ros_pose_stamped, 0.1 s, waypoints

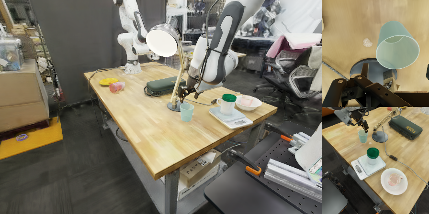R 554 6 121, 31 -5 -95, 16 99 0, 87. Camera 11 560 508, 72 -50 -49, -58 -82 -2
pose: {position: {x: 0.5539, y: 0.0058, z: 0.1206}, orientation: {x: 0.077, y: 0.985, z: -0.015, w: 0.157}}
gripper: {position: 0.0873}

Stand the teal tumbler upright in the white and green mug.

pose: {position: {x: 0.5586, y: 0.0118, z: 0.1185}, orientation: {x: 0.083, y: 0.984, z: -0.014, w: 0.158}}
gripper: {position: 0.0878}
